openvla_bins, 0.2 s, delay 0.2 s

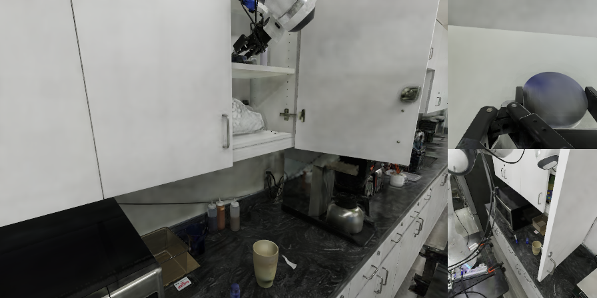R 58 -359 849, -61 35 71, 70 -19 69, 69. Camera 685, -2 -97 -23

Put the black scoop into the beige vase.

128 128 128 129 128 128 247
